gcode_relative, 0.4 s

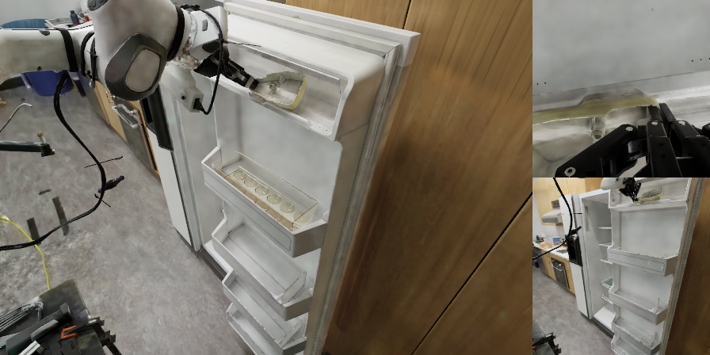R 731 7 683, 78 2 -63, 6 99 10, 5. Camera 314 -539 974, 49 58 -64, 76 -65 0

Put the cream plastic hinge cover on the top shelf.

G91 G1 X-0.3 Y0.3 Z-0.2 A0.4 B0.1 C0.2 S0.0
